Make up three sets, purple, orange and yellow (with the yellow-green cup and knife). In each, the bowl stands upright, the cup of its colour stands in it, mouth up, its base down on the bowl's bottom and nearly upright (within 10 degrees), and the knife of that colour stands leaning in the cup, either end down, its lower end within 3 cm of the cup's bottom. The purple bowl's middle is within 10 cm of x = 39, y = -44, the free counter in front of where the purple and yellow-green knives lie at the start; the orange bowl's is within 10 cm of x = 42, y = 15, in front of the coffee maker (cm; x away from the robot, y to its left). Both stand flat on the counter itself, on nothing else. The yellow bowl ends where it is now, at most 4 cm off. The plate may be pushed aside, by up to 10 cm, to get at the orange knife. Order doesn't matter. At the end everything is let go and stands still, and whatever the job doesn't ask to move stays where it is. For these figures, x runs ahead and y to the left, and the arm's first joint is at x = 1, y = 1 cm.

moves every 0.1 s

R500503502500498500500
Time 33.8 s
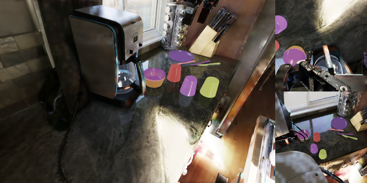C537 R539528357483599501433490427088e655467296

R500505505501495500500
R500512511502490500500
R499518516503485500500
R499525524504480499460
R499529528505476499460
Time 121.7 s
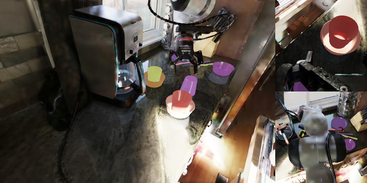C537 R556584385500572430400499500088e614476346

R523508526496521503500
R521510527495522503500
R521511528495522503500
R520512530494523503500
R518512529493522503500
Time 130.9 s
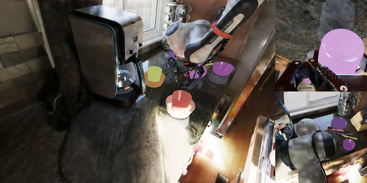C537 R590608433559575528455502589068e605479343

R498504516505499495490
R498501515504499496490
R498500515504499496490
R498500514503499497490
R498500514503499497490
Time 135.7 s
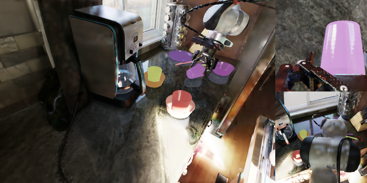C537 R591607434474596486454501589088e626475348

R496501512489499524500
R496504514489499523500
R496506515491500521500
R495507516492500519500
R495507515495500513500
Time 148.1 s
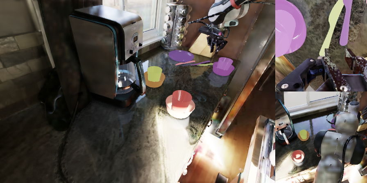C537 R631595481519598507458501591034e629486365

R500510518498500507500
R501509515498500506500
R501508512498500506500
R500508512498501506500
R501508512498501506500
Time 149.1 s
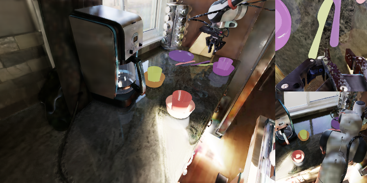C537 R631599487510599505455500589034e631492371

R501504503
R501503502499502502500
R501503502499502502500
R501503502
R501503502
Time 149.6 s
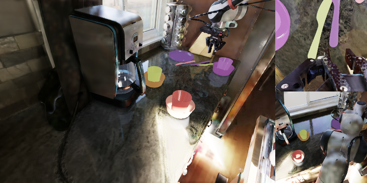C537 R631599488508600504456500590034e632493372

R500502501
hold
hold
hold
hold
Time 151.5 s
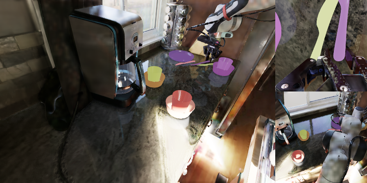C537 R631614487508600501456502590034e632499377

R502504507503500500500
R502504506
R502504506
R502503506
R502503506
R502503506
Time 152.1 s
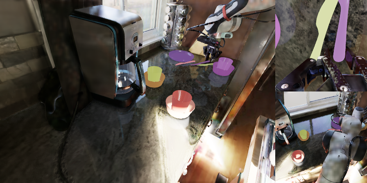C537 R631615488507600501456502590034e632499377

R502503506503500500467
R502502504502500499467
R502502502501500499469
R502503500500500499479
R502503499500500499480
R501503499500500499480
R501503499500500499480
R500503499
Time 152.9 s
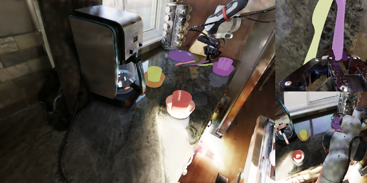C537 R632615489507600504456500590020e632500377

R500503499
R500503499
R500503499
R500500499
R500496499
R500489499
R500482499
R500472499
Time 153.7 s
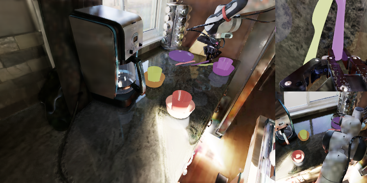C537 R632614489508600504456500590020e632499377

R499463499
R498457498
R498454495
R498462493
R498470492
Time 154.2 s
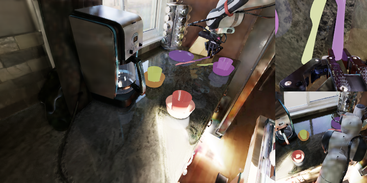C537 R632607491508599506456499590020e632497376

R498478492
R498483492
R498484492
R498483492
R498484494
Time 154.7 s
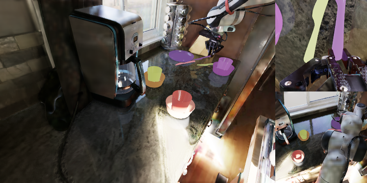C537 R632604490508600504457500590020e632496375

R498487496
R499492498
R499499499
R500503499
R500504500
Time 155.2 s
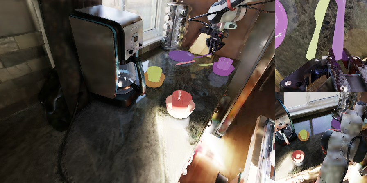C537 R632601489508600504457500590020e632494373

R500504500
R500504500
R499503501
R499502501
R499502502
R499501502
R499501502
R501499500500501499490
R502497498499503498490
R506491492497506495490
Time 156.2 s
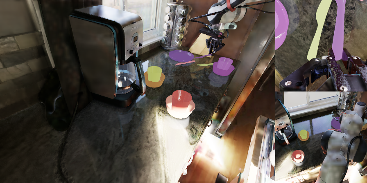C537 R632602488509600503457501590020e631494373

R510485485495510491490
R516476477493515486490
R519468473493517482490
R521463470493519480490
R521461468494520479490
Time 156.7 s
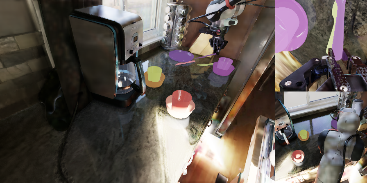C537 R636596480523597491473515595020e628493371

R522460467495520478490
R523461467495519477490
R522460468496519476490
R522460469497519476490
R520459469498518475490
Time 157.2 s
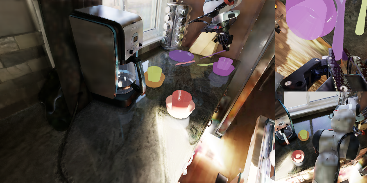C537 R643584467544587477499526596020e623490368

R520459470499518475490
R518458470500517474490
R517457471501516474490
R516455471501515473490
R515454471502514473490
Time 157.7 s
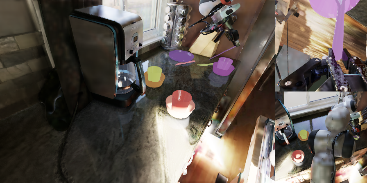C537 R649572455561570464525526593020e618490366

R513453472503513473490
R512453473503513473490
R510452473504512472490
R508452474504511472490
R506459477505509474490
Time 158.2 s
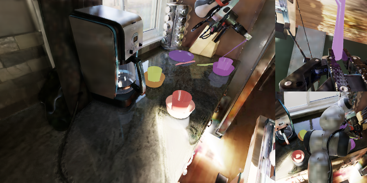C537 R652558445574549455544515589020e614490364

R504468480505507476490
R503485485504506480490
R502499489503504483490
R501514496503503487490
R500524500502502490490
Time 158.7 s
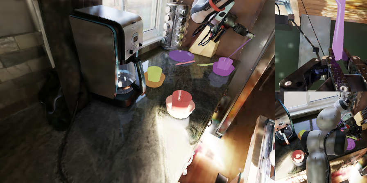C537 R651558440579537451551505586020e610491364

R498529504502501493490
R496530506503500495490
R496523507504500497490
R495520507504500498490
R494517507504500498490
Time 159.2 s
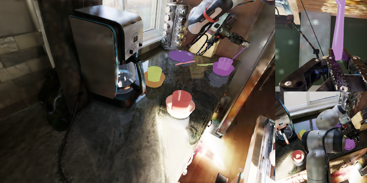C537 R651568440580533451551504586020e607497368

R494515508504500499490
R494511508504500499490
R495510508504501499490
R495509508505501499490
R495509509505501499490
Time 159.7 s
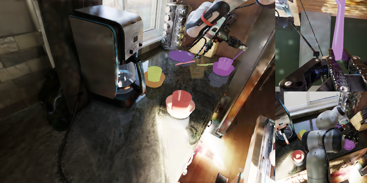C537 R650572440581533451551504586020e607499369

R495509509505500499490
R495509509504500499490
R496509509504500499490
R496507508504501499490
R497504508504501499490
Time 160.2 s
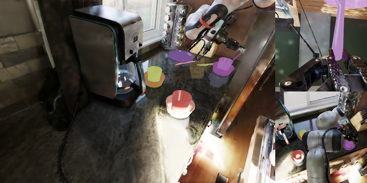C537 R649575440581533451551504586020e606500370

R497502508504501499490
R497500508505501499490
R498500507505501499490
R498500507504501499490
R498500506503501500528
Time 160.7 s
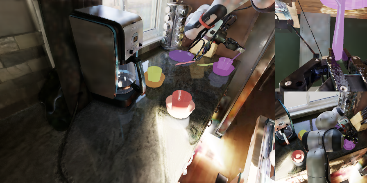C537 R648575441581533451551502586020e606501370

R499501504502500500528
R500501502501500500528
R501501501501500500520
R501501500500500500511
hold
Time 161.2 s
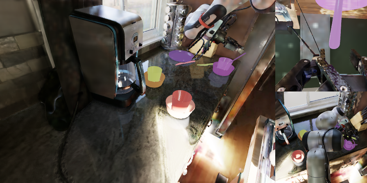C537 R648575442581534452551500586048e606501370

hold
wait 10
R498497502
R495495504
R488491508
R482487511
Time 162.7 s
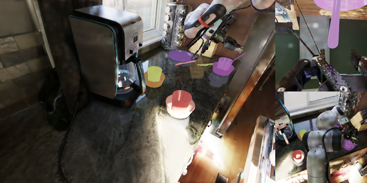C537 R647575444581535453551499586048e606502371

R479484513499500502481
R479484515498500504481
R486489515497499509484
R492496514497498514494
R501505513497497519500
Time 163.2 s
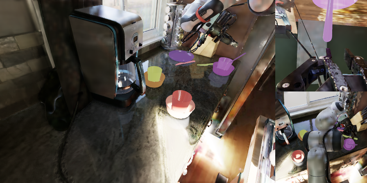C537 R642571450579542455548503587029e606503372

R506513514498496523500
R508517514500494526500
R506518513500493528500
R502517510501492528500
R498518508501491528500
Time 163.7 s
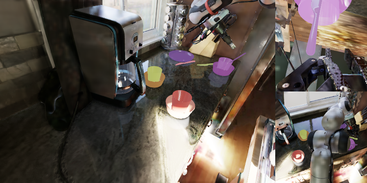C537 R645578458566565461539514591030e613499372

R495518507501489528500
R493518507501488527500
R492518507502488527500
R491518507503488526500
R490518507503487526500
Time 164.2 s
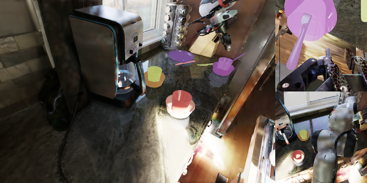C537 R643585466546584473521520596030e621493370

R490518507504487525500
R488518507505486525500
R488518507505486524500
R487519507506485524500
R487519506506486522500
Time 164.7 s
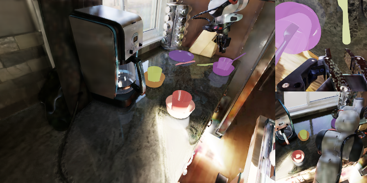C537 R640591475523596486499514599030e627490369

R490514501504489517500
R491513499504490514500
R490511498504491512500
R490511497504492511500
R491510496503493510500
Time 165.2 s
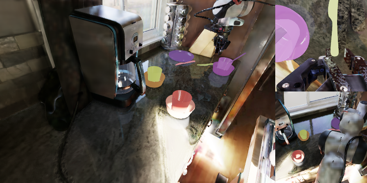C537 R637596479508600495487506599030e631489369

R494507493501495507500
R495506492501495506500
R494506494502495506500
R494507494502495507500
R494508494502495507500
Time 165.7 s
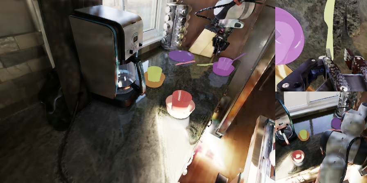C537 R635598481501600499483502598030e633489369

R496507493501495506500
R497505491500496504500
R498504490500497503500
R497504490
R497503490
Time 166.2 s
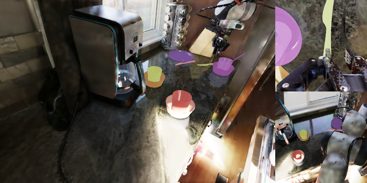C537 R635599481498600500480500598030e634489369

R498503489
R499502490
R500500493
R500499496
R500498498
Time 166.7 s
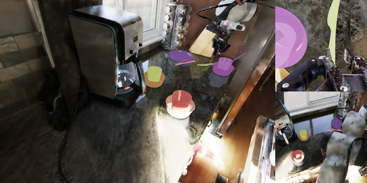C537 R635600479497600499479500598030e634488368

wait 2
R500501502
R500502502
R500502502
R500502502
R500502502
R500502502
R500502502
R500506502
R500510502
R500518502
